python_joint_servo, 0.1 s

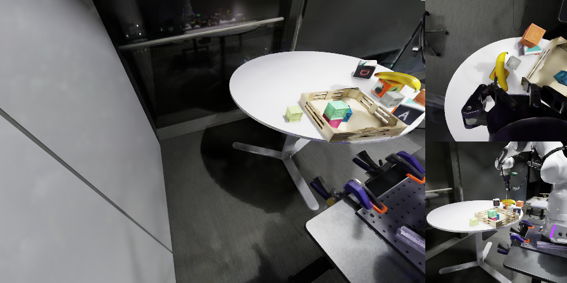R joints -35 42 -16 -76 4 111 -56, 469 -534 215, -16 -2 -99, -12 99 0, 66. Camera 139 544 543, 65 -24 -72, -43 -90 -8
arm.servo_j([-0.610, 0.728, -0.282, -1.322, 0.062, 1.943, -0.978])
arm.gripper.move(0.066)

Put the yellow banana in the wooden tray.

arm.servo_j([-0.662, 0.905, -0.262, -1.062, 0.062, 1.850, -1.039])
